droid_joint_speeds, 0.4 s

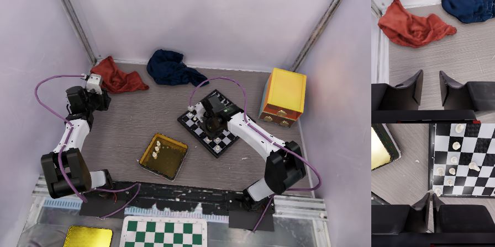R joints 36 87 67 -50 -4 -13, 246 -117 113, 23 26 -94, 77 -64 1, 7. L joints 18 71 42 3 24 12, 372 362 166, 90 -13 -41, -15 -99 0, 32. Camera -195 -34 991, 49 3 -87, 8 -100 1

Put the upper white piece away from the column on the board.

[-0.36, 0.01, -0.43, 0.40, -0.09, -0.22, 1.00, 0.00, 0.00, 0.00, 0.00, 0.00, 0.00, 0.63]
